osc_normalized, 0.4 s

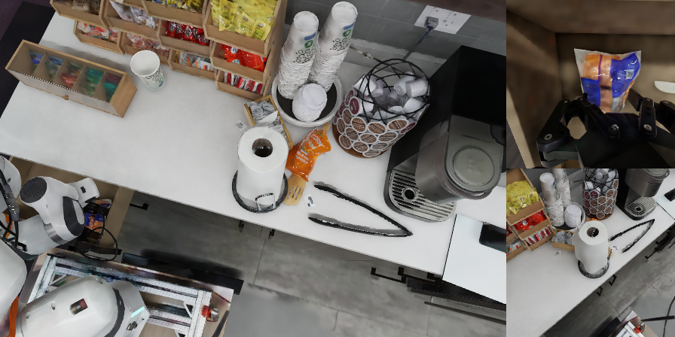R 243 234 36, 0 0 -100, 3 100 0, 74. Camera 199 -334 1177, 27 6 -96, 23 -97 0

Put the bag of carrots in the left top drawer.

[0.000, 0.002, 0.002, 0.000, 0.000, 0.000, 0.24]
